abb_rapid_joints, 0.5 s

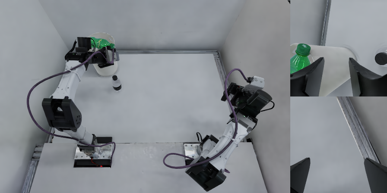R joints -43 40 44 -29 -24 -7, 232 -429 264, 88 -26 -39, -30 -95 -5, 88. L joints -2 94 90 -39 39 75, 448 207 284, 54 -65 -54, -80 -18 -58, 42. Camera -160 18 956, 48 0 -88, 0 -100 0
T_ROB_R: MoveAbsJ [-43.1,40.3,43.8,-28.7,-24.4,-7.1], vmax, fine, tool0;
T_ROB_R: g_MoveTo 87.5;
T_ROB_L: MoveAbsJ [-2.3,94.3,90.0,-38.7,38.8,74.6], vmax, fine, tool0;
T_ROB_L: g_MoveTo 42.4;

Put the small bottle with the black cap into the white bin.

T_ROB_R: g_MoveTo 87.6;
T_ROB_L: MoveAbsJ [0.7,95.1,86.3,-50.6,36.4,64.6], vmax, fine, tool0;
T_ROB_L: g_MoveTo 42.1;
